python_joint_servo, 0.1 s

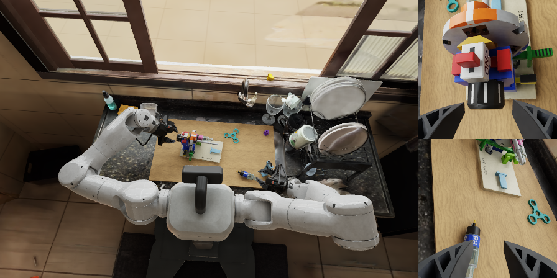R joints 107 -57 -165 -144 24 -41 -2, 201 -255 161, 49 62 -62, 86 -23 45, 28. L joints 32 -18 -34 -114 -20 23 -68, 389 167 153, 17 -51 -85, -96 12 -26, 54. Camera -178 -25 1209, 47 2 -88, 6 -100 1
right.servo_j([1.864, -0.997, -2.887, -2.512, 0.418, -0.715, -0.042])
right.gripper.move(0.028)
left.servo_j([0.560, -0.312, -0.602, -1.990, -0.350, 0.409, -1.187])
left.gripper.move(0.054)

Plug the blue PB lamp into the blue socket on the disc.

right.servo_j([1.867, -0.947, -3.099, -2.521, 0.052, -0.649, -0.384])
